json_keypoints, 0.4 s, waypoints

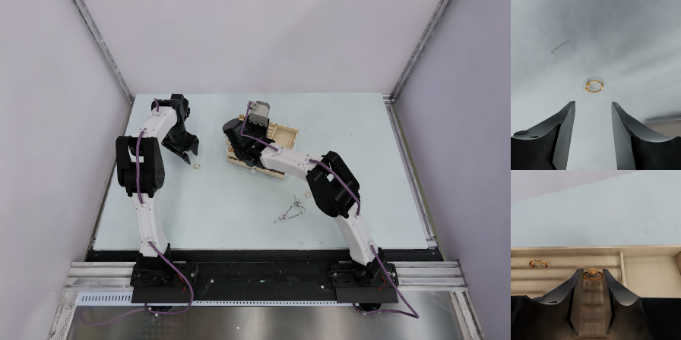R 470 -3 150, 90 -35 -24, -36 -93 1, 20. L 411 266 55, 5 9 -99, 84 -54 0, 38. Camera -181 14 952, 51 1 -86, 0 -100 -1
{"right": {"points": [362.0, 39.1, 179.2, 477.7, 15.5, 149.8, 463.1, -22.1, 150.3]}, "left": {"points": [405.0, 254.7, 174.4, 435.9, 250.3, 54.9, 387.1, 281.4, 55.2]}}

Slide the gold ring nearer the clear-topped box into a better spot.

{"right": {"points": [360.8, 39.1, 168.2, 473.8, 15.9, 131.9, 464.1, -11.9, 131.6]}, "left": {"points": [394.1, 247.7, 178.1, 427.5, 224.3, 60.8, 408.4, 285.2, 60.6]}}
